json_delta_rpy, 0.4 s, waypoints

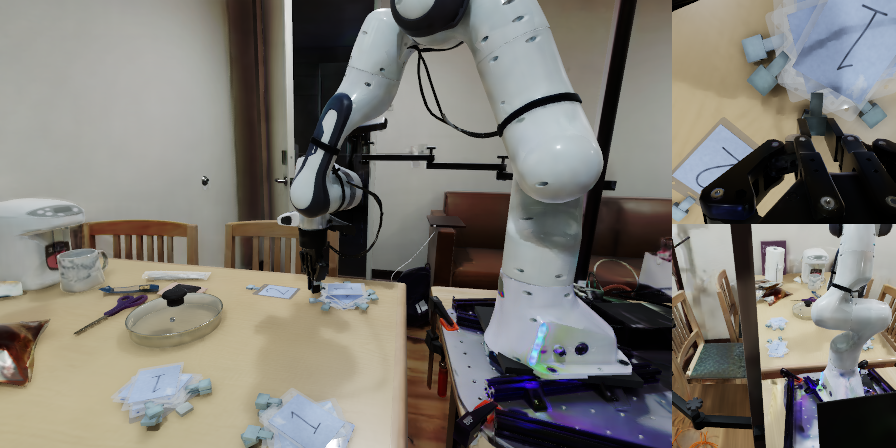R 449 -221 43, 0 0 -100, -61 79 0, 20. Camera 257 609 417, 16 -96 -23, -99 -16 1

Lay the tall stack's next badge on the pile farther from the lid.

{"arm": {"position": {"x": -0.4, "y": 1.3, "z": 2.1}, "grip": 0.68}}
